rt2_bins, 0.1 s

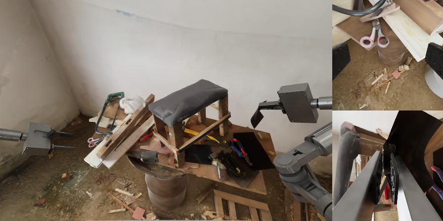R 629 -444 284, 63 55 -55, -18 -59 -79, 8. L 576 492 91, 37 -67 -64, -88 -48 0, 89. Base. Head 0 40. Camera 57 2 731, 77 0 -64, 0 -100 0

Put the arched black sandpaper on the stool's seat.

0 130 136 140 141 122 124 255 128 128 128 128 128 128 16 128 128 128 128 128
